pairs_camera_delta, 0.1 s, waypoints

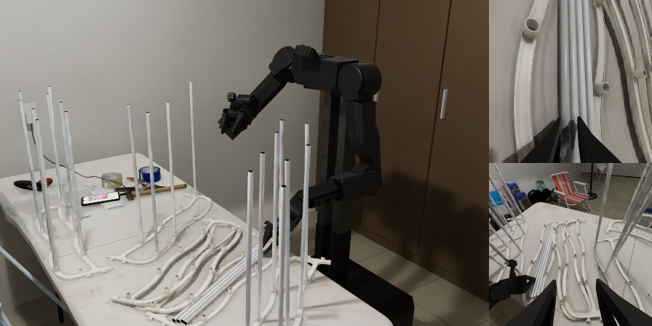R -59 -116 1872, -38 70 -60, -89 -11 43, 42. L 67 304 1780, -60 80 0, -77 -57 30, 17. Camera 921, 0 -94 -34

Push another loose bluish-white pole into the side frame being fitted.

R: position x=+0 y=+0 z=+0 rotation rx=+0.1 ry=+0.0 rz=+0.0 grip=+1 | L: position x=+7 y=+8 z=+7 rotation rx=+0.7 ry=+0.4 rz=-0.8 grip=-1
